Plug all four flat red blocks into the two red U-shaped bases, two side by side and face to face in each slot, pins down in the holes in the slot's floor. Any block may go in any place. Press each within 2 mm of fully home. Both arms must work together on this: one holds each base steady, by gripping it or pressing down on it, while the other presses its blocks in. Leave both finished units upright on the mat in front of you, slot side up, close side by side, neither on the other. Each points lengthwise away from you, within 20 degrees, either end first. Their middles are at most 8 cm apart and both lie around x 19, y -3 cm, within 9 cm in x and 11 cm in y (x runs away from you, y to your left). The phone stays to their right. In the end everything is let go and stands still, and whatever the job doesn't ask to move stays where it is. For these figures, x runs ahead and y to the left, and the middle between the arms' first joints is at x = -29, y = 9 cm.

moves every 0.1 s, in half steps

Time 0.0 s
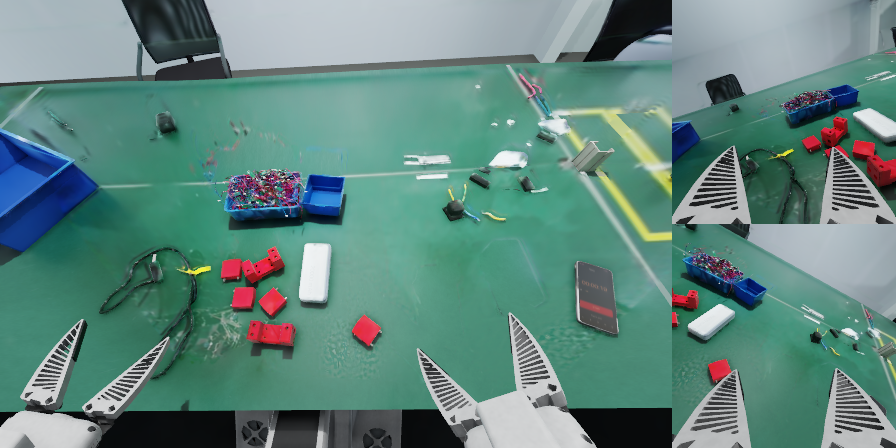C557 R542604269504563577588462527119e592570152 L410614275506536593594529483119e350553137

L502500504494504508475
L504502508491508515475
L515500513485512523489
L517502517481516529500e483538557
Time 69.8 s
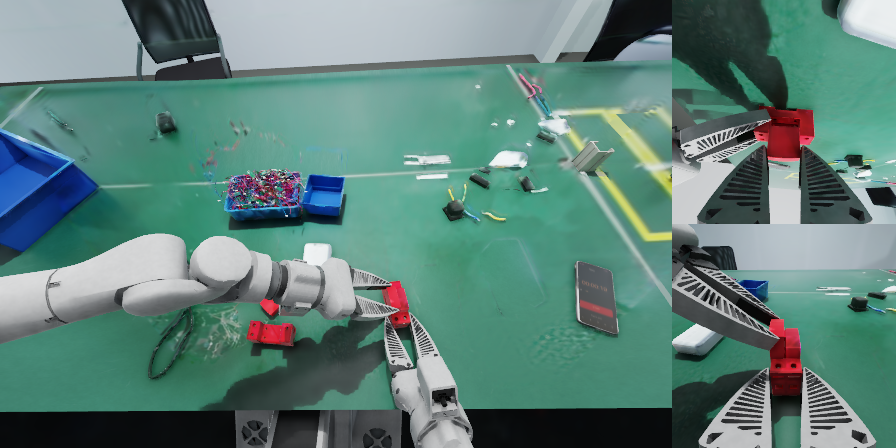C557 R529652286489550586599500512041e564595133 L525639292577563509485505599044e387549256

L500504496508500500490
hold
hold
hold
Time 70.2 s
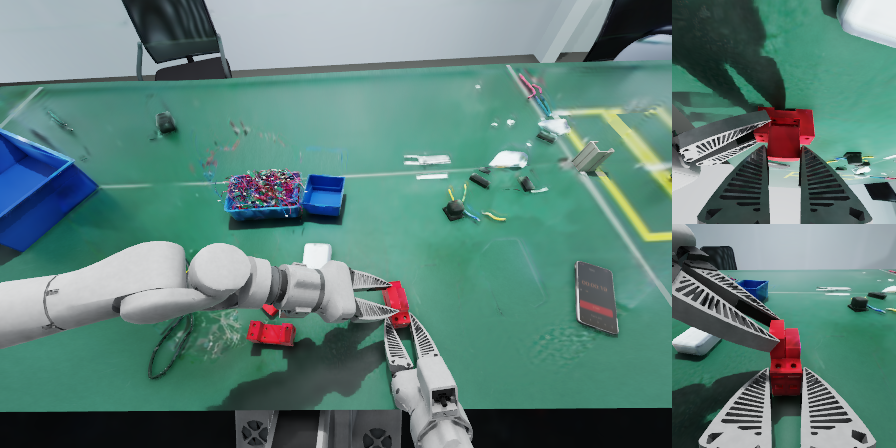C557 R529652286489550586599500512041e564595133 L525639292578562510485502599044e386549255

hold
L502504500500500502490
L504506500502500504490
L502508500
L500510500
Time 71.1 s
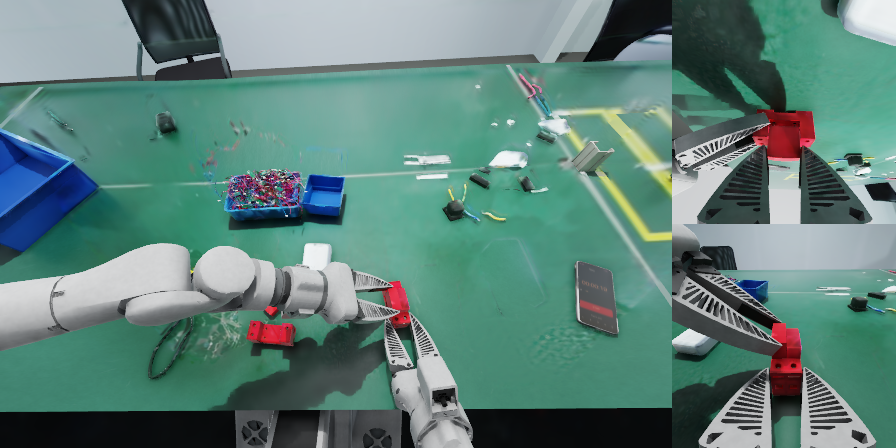C557 R529652286489550586599500512041e564595133 L525641292577563511486501599044e387550255

L498516498
L498516500
L498514500
L496514498
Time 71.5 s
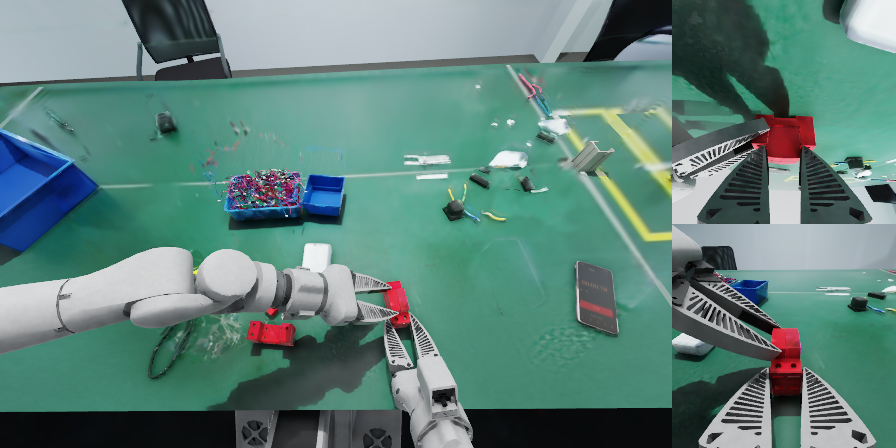C557 R529652286489550586599500512041e564595133 L525643292577563511485501599044e387551255

L498506498
L498506500
L498506500
L498506500
L498506498
L498506498
L498506498
L498506500
L498506498
L498506498
L498506498
L498506498
L498506498
L500502500
L500500500
R500500500500500500515 L500500498498500502523
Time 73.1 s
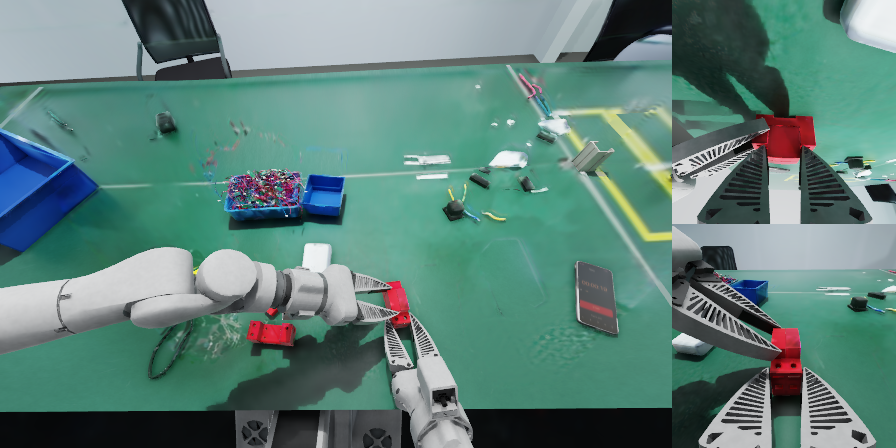C557 R529652286489550586599500512042e564595133 L525643292577563511485501599047e387551255

R500500500500500500515 L500502498498500502523
R500500500500500500511 L500502500498500502516
hold
L498500502
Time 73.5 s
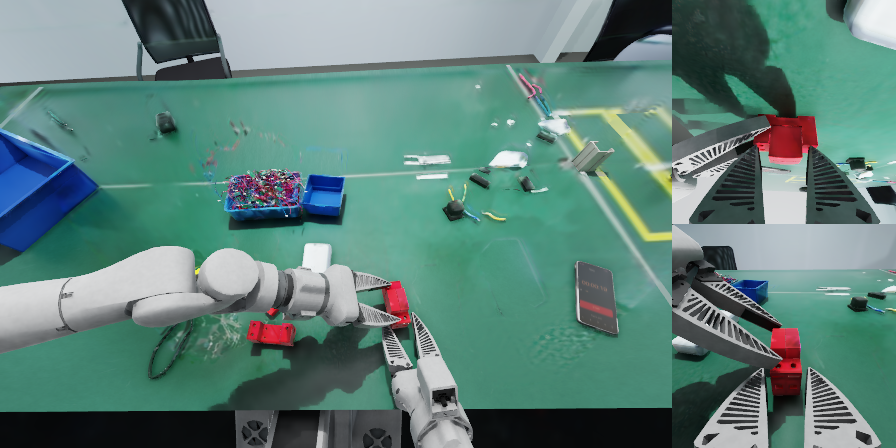C557 R529652286489550586599500512053e564595133 L526643292576564510486501599064e388551256

L498500502
hold
R502494492
R501488486
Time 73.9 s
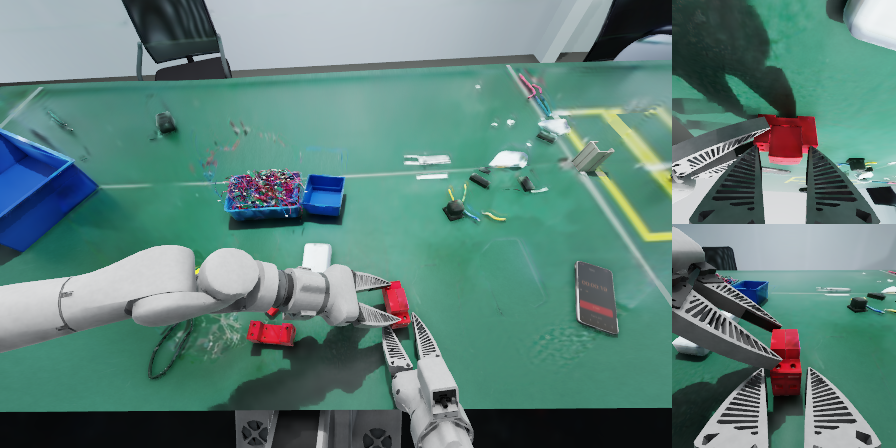C557 R529651286489550586599500512053e564594132 L525643292576564510486502599064e388550256

R503488484
R501490484
R501492484
R501492484
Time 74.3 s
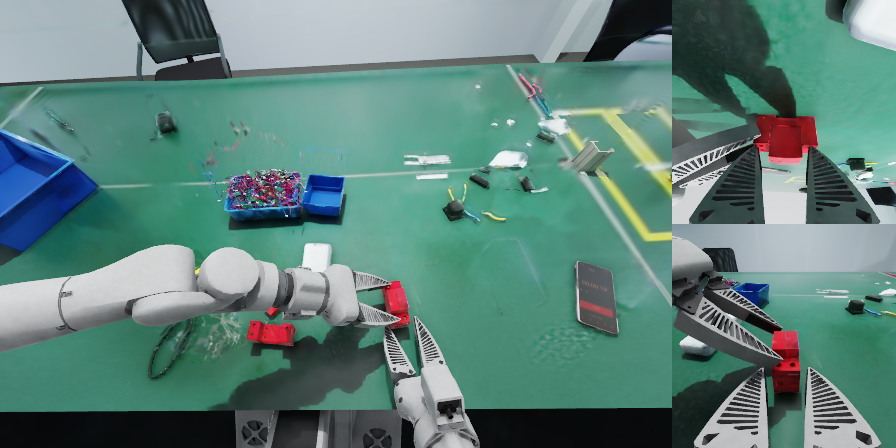C557 R529648283489550586599500513053e564592129 L525643292576564510486502599064e388550256

R501494486
R501494488
R503494490
R501494490
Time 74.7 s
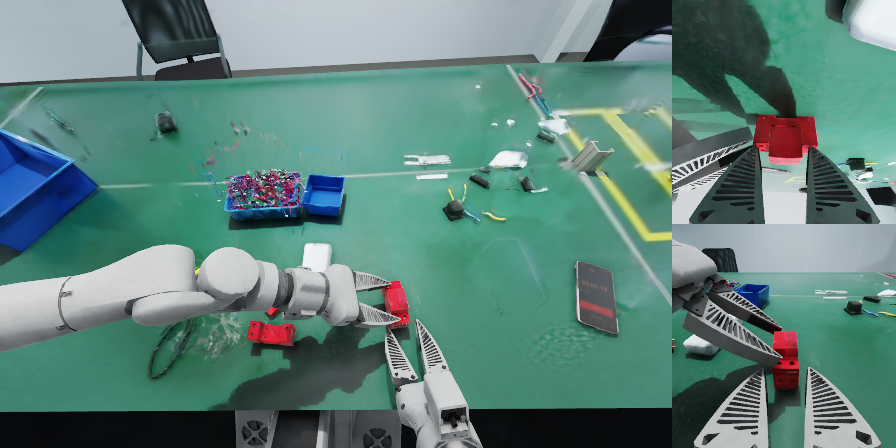C557 R529647281489550586599500513053e564590127 L525643292576564510486502599064e388550256

R501496490
R502496492
R502496492
R502496494
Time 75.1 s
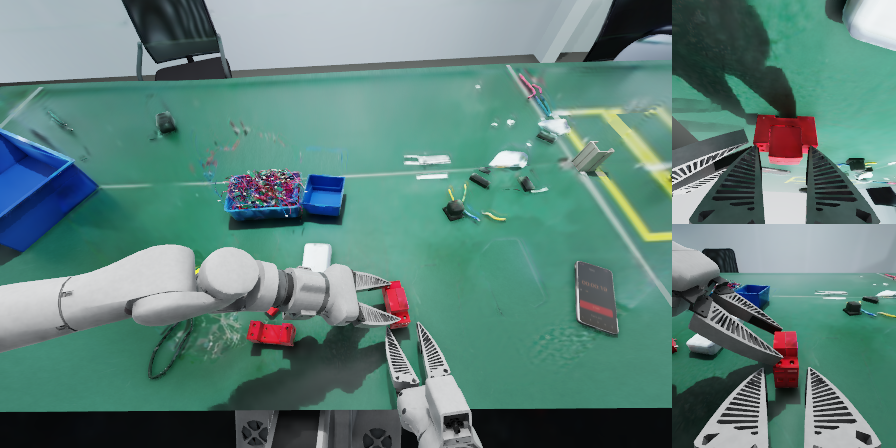C557 R529646280489550586599500513053e565589126 L525643292576564510486502599064e388550256

R502498494
R502498494
R502496494
R500496494
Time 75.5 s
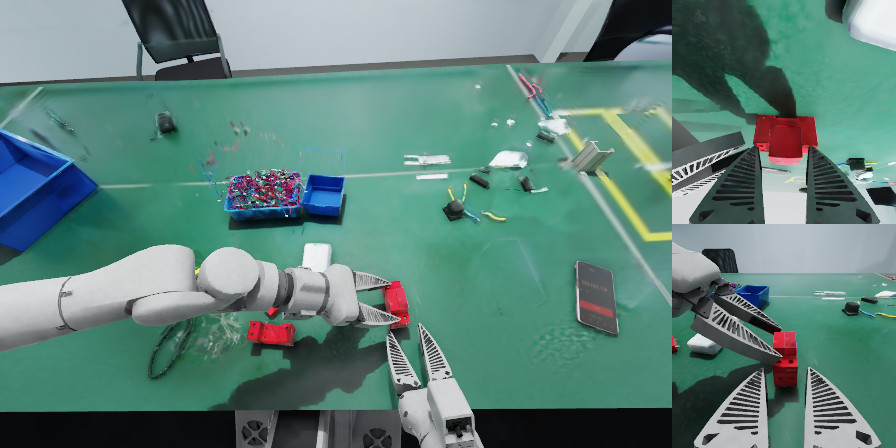C557 R530645279489550586599500512053e565588125 L525643292576564510486502599064e388550256

R500498494
R502498494
R502496494
R500496494
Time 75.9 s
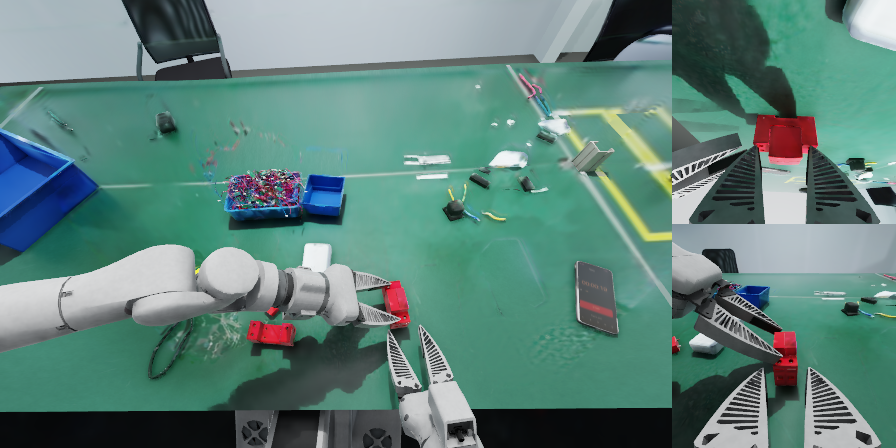C557 R530644278489550586599500512053e565587124 L525643292576564510486502599064e388550256

R500496494
R502498496
hold
hold
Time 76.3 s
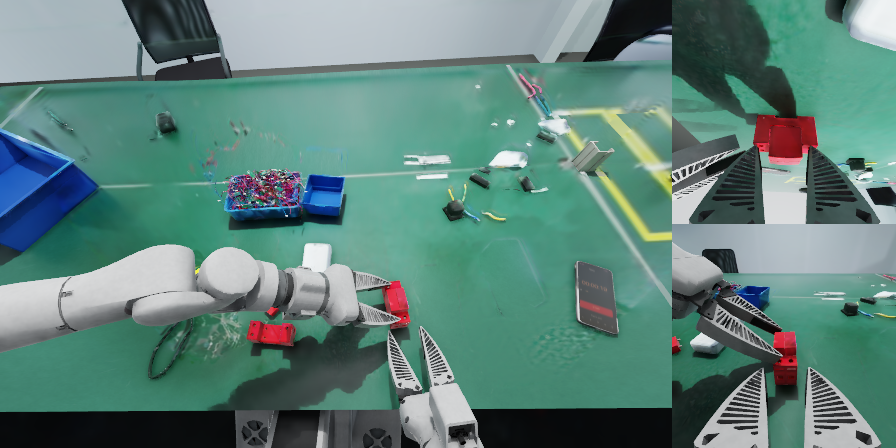C557 R530644277489550586599500512053e565586124 L525643292576564510486502599064e388550256

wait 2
L500474500
L500448500
L496446498494496502515
L488464497488492507515
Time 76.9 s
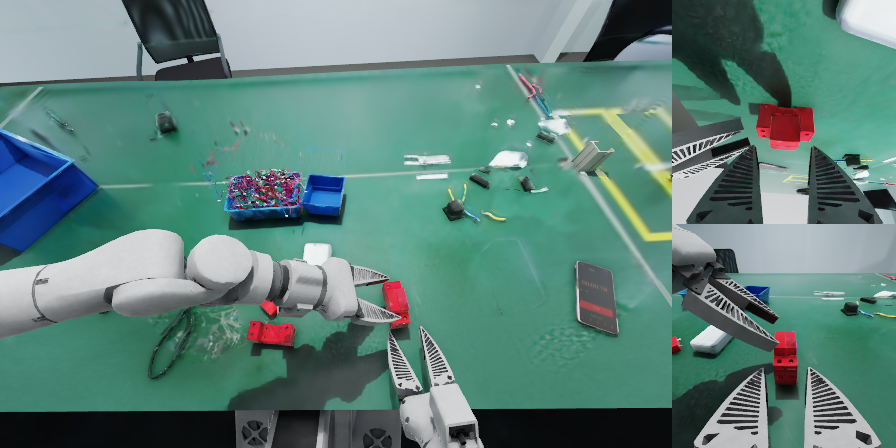C557 R530644277489550586599500512053e565586124 L524636292574566509483505598074e387546256

L476478493481488511509
L469480490475484515500
L460488492473482517500
L454494492475482519500
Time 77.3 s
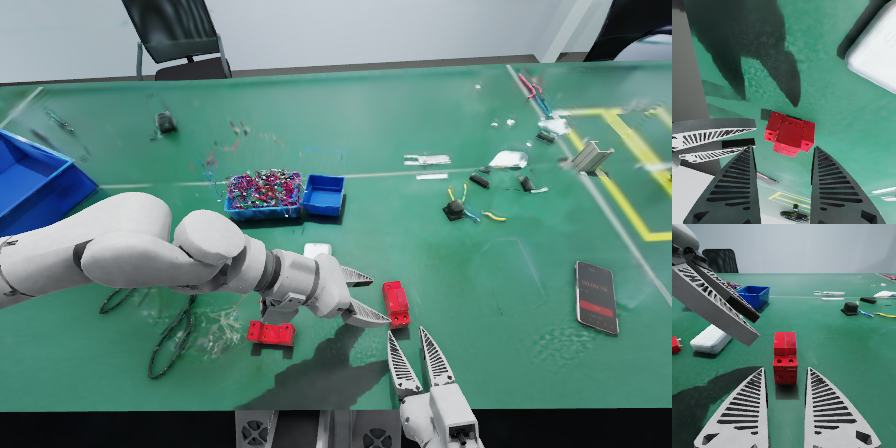C557 R530644277489550586599500512053e565586124 L516634289565575504470521593079e388540257

L452496493477480519500
L452494493477480519500
L452496493477478519500
L452496495479478519500e512482505
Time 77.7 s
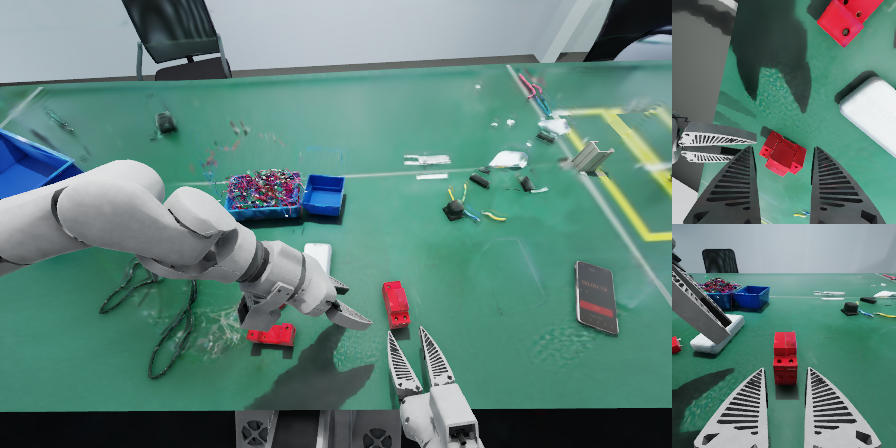C557 R530644277489550586599500512053e565586124 L505634287554584499452531582079e390535258

L452496495481478521500
L452498495481476521500
L452498497481476521500
L450496499483474521500
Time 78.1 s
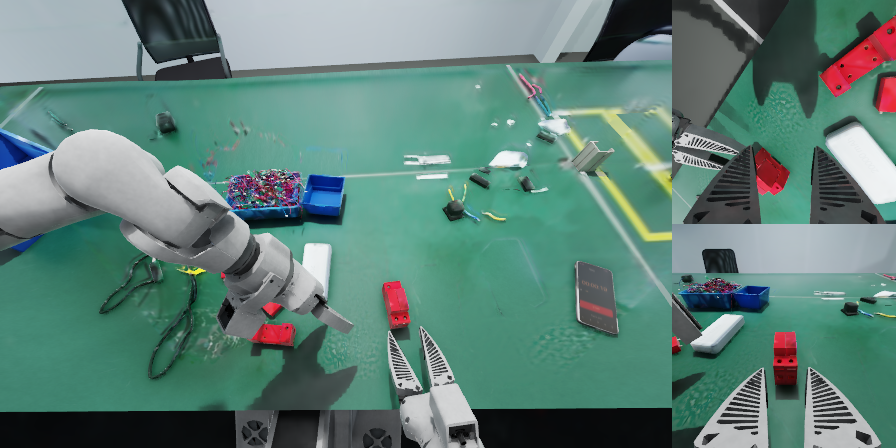C557 R530644277489550586599500512053e565586124 L494635284541591493435535567079e393530258

L450496499485474523500
L452494503487474523500
L454494504487472523500
L454494502489472523500
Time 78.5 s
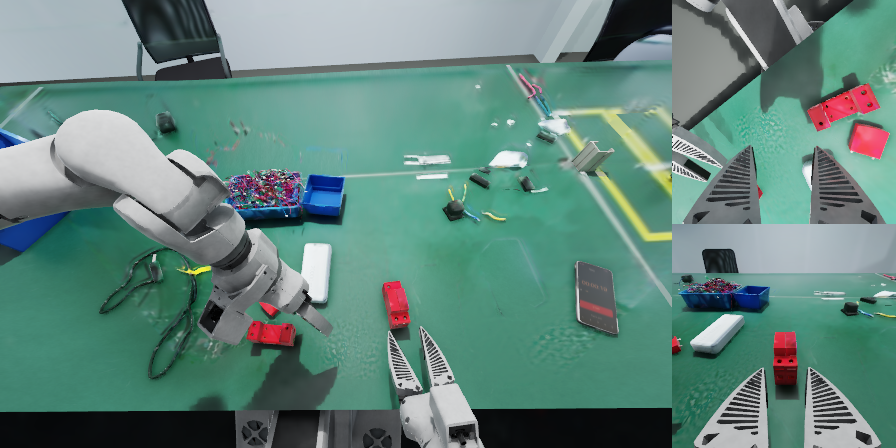C557 R530644277489550586599500512053e565586124 L483635281527596487419529550079e396523259

L454494502491472524500
L458494502491474522500
L474496505497482514500
L478498505497482514500
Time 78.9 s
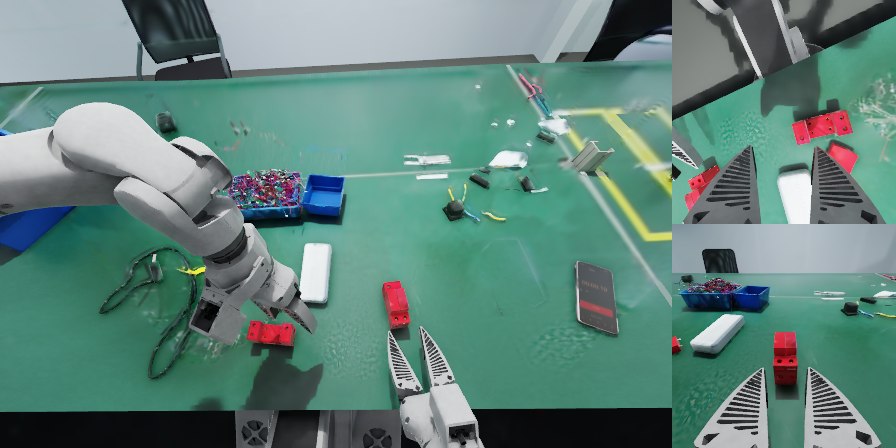C557 R530644277489550586599500512053e565586124 L476634280516598485409520535079e400518258

L476500497495480516500
L478500501497482516500e532466496
L488500503499490510500e530466496
L498496508501488510500
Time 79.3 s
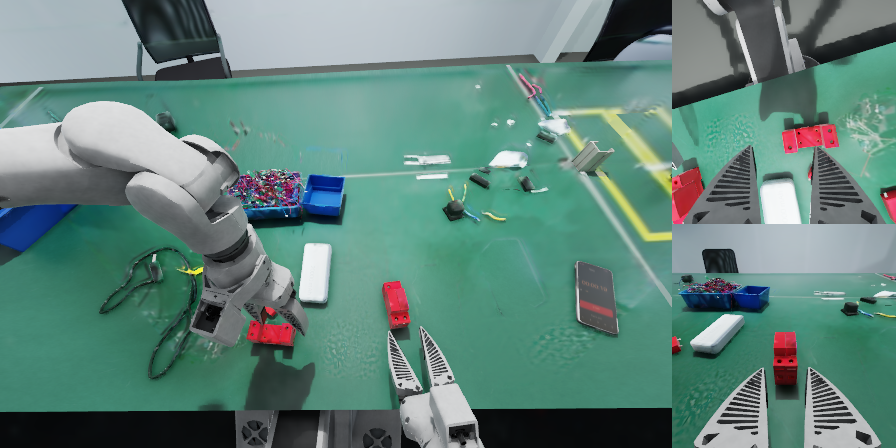C557 R530644277489550586599500512053e565586124 L471635279508598482404512526079e404513258

L496504504497484512500
L492508502497484514500
L492508502499486512500e542478496
L496510502499488512500e548476493
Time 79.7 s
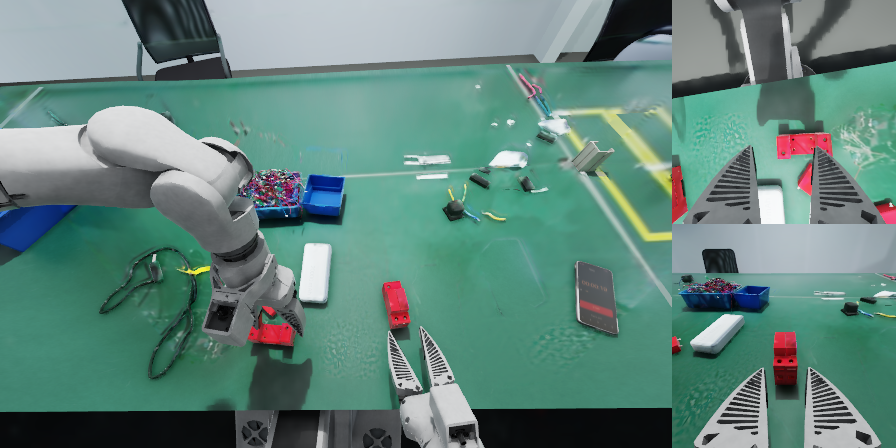C557 R530644277489550586599500512053e565586124 L469637279501598480401505516079e410512258

L503504510501490510500
L500510506501488510500
L498510502500492508500e534488494
L498506502e526488495
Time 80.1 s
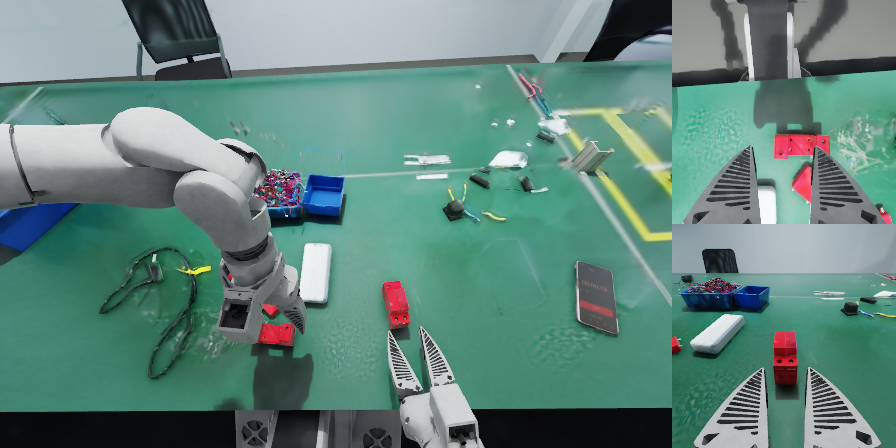C557 R530644277489550586599500512053e565586124 L469638279497598479401499510079e417510257

L504496506
hold
hold
hold
L504504498500498500466
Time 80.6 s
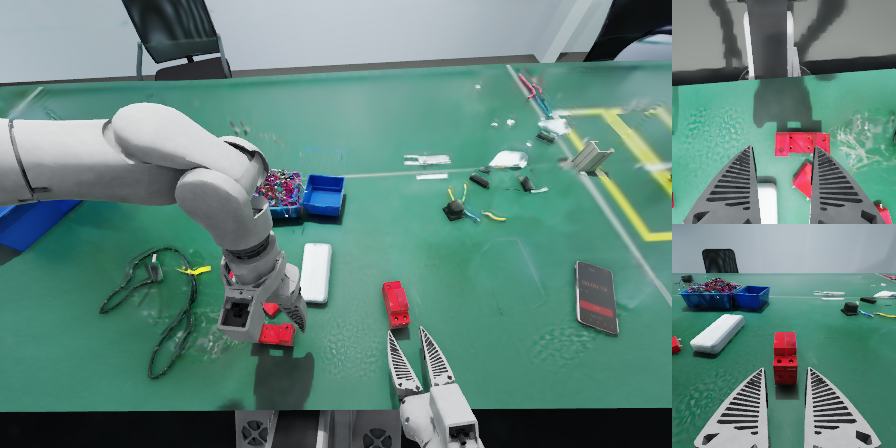C557 R530644277489550586599500512053e565586124 L469638280497598480401499510071e418509257

L504506498500496500466
L502516498500496500484
L500524496500498500505e516500499
L498534494e520504499
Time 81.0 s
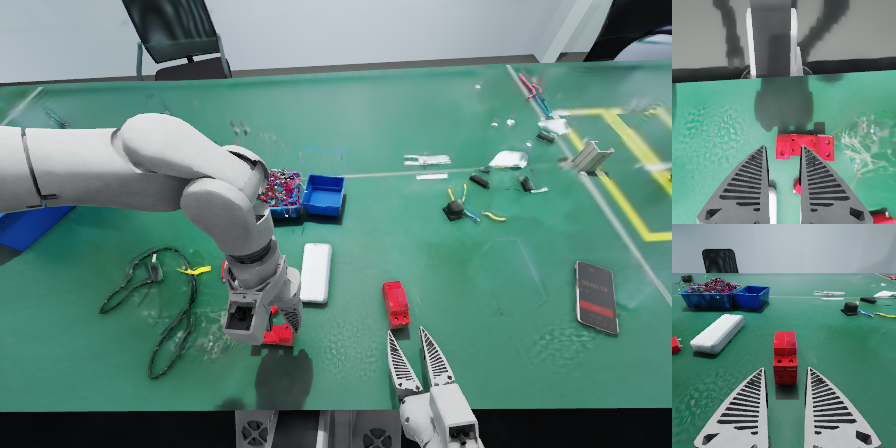C557 R530644277489550586599500512053e565586124 L470641279498598479400499508045e419510257

L502530496
L498528498
L496522500
L496520500
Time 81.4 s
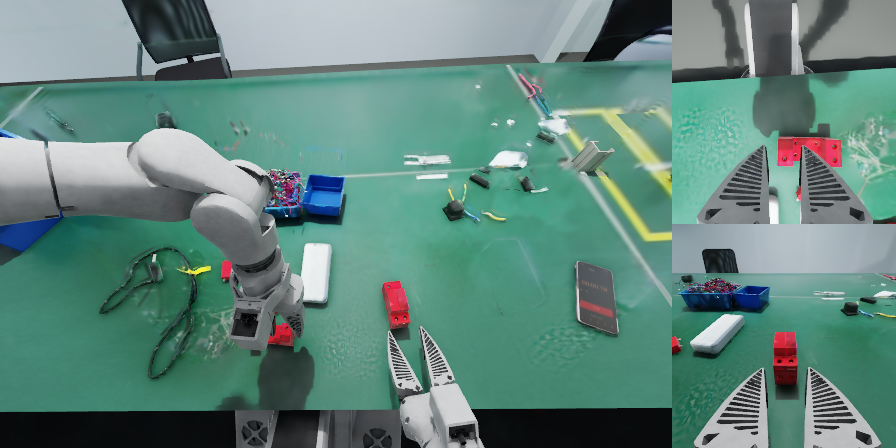C557 R530644277489550586599500512053e565586124 L470645278498598479400500509045e421512257

L498520502
L496518502
L496516502
L496514502
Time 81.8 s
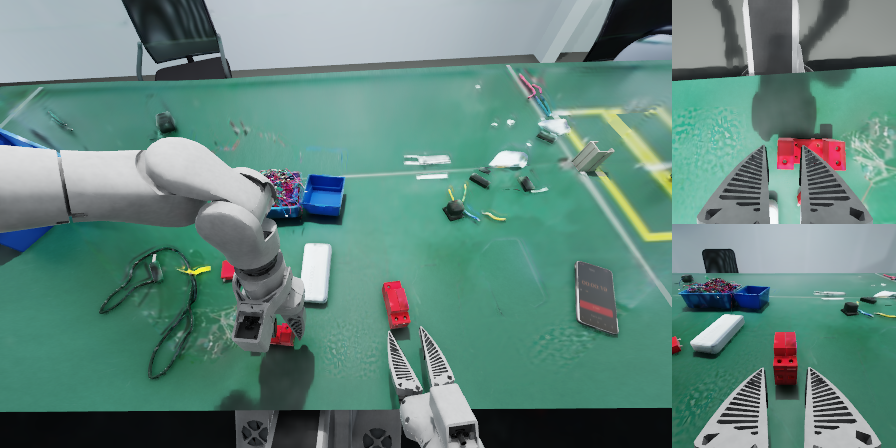C557 R530644277489550586599500512053e565586124 L470648278498598479400500509045e421513258

L496510502
L496510502
L496514502
L496512502500500502460
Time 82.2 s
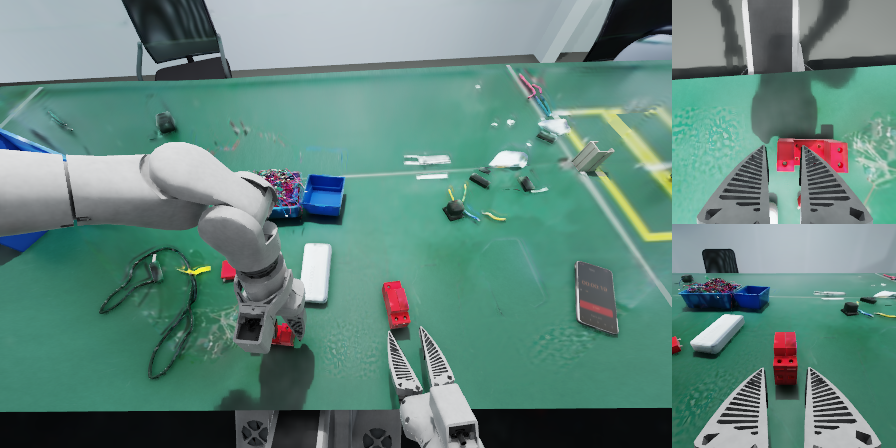C557 R530644277489550586599500512053e565586124 L470649278498598479400499509035e421514258

L498506502500500502460
L498504502502500502474
L496502500500500500478
L496502500500500500478
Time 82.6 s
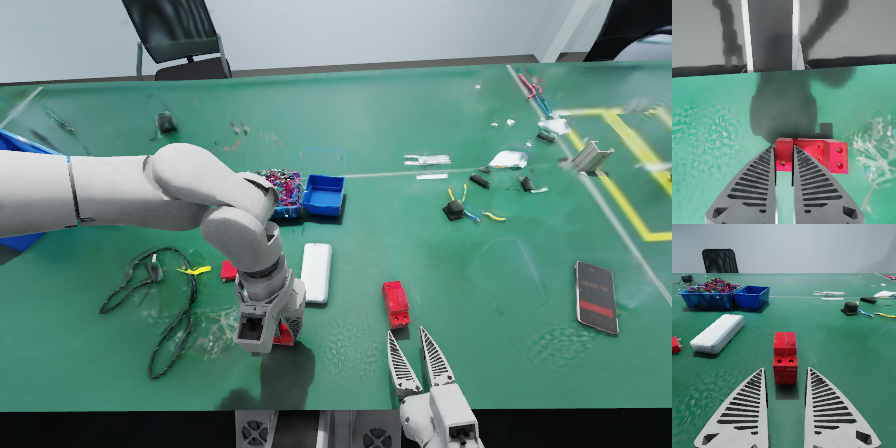C557 R530644277489550586599500512053e565586124 L470650278497598480400499509023e422514258

L496502500500500500478
L498502500
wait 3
L498492500500498500490
L500480500502494502490
L504468504502484502490
L508462508504476502490
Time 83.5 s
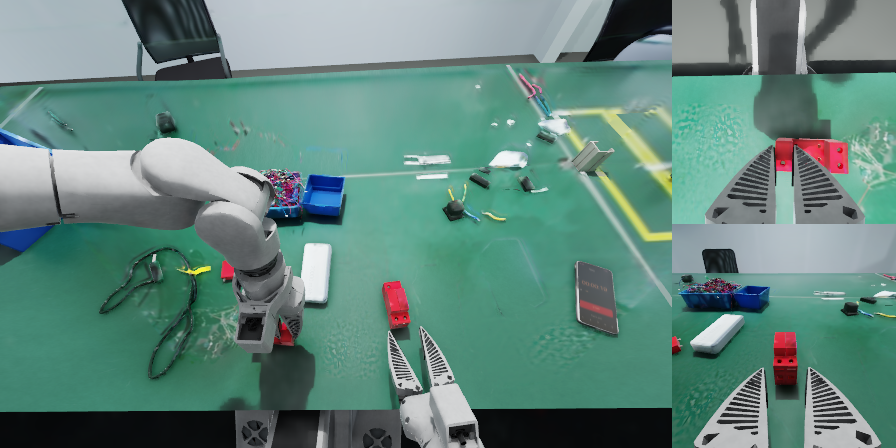C557 R530644277489550586599500512053e565586124 L471646278498598480400499502023e421511257

L517474515506466502490
L525486517506462504490
L529496521504460504490
L535498522504460502490
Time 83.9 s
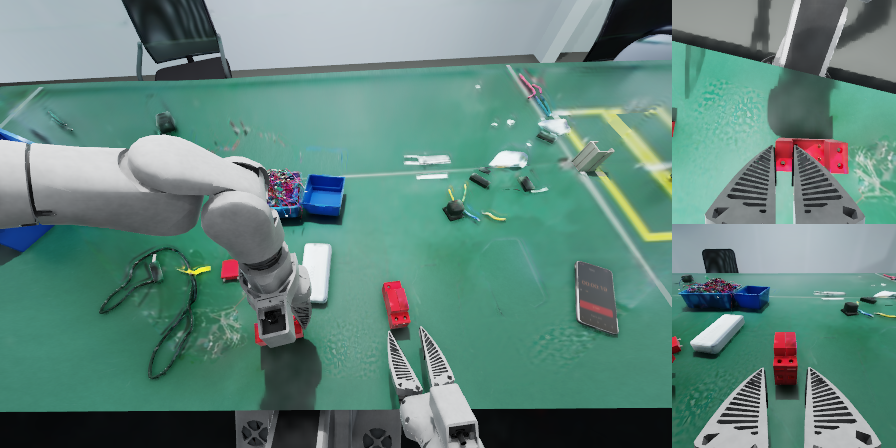C557 R530644277489550586599500512053e565586124 L476644281502599483403497475023e421507256

L539498522504460502490
L541498520504460502490
L543498522504460502490
L543498522504460500490
